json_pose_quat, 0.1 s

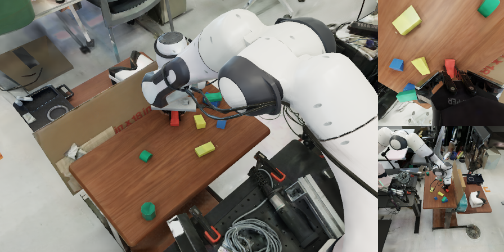R 679 -46 19, 0 0 -100, 66 75 0, 28. Camera 52 404 972, 47 -38 -79, -63 -77 0
{"arm": {"position": [0.679, -0.046, 0.019], "rotation": [0.001, -0.355, -0.935, 0.000], "gripper": 0.028}}

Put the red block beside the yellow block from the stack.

{"arm": {"position": [0.677, -0.046, 0.041], "rotation": [0.002, -0.354, -0.935, 0.001], "gripper": 0.000}}
